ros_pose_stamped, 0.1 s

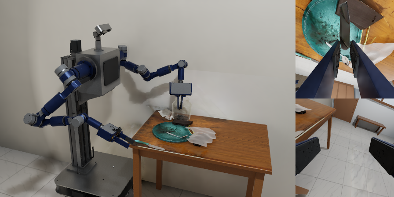R 391 -396 123, 92 1 -38, 12 -96 26, 86. L 543 139 160, 6 -27 -96, 89 44 -7, 16. Camera 947 -1614 875, -32 88 -34, 94 34 0
right_pose: {position: {x: 0.3908, y: -0.3961, z: 0.1226}, orientation: {x: 0.822, y: 0.126, z: 0.550, w: 0.076}}
right_gripper: {position: 0.0860}
left_pose: {position: {x: 0.5433, y: 0.1387, z: 0.1603}, orientation: {x: 0.518, y: 0.844, z: -0.102, w: 0.096}}
left_gripper: {position: 0.0157}

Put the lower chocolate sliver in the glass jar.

right_pose: {position: {x: 0.3908, y: -0.3962, z: 0.1225}, orientation: {x: 0.822, y: 0.127, z: 0.550, w: 0.077}}
left_pose: {position: {x: 0.5435, y: 0.1814, z: 0.2026}, orientation: {x: 0.421, y: 0.903, z: -0.064, w: 0.062}}
left_gripper: {position: 0.0121}
